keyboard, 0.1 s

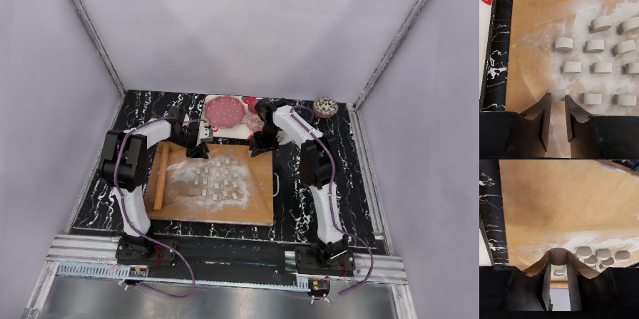R 76 859 539, -14 99 -7, 25 -3 -97, 19. L -109 865 535, 81 59 -2, -2 0 -100, 18. Camera 934, 2 86 51, 100 -2 0

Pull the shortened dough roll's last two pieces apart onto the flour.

R> a10 f5 s5 x19 L> x18
